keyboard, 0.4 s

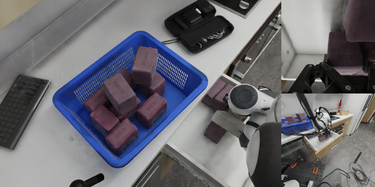R 352 931 451, 30 90 33, -78 3 63, 63. Camera 851, -4 87 50, 100 4 0

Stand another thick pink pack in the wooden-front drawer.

> a1 r2 s1 z12
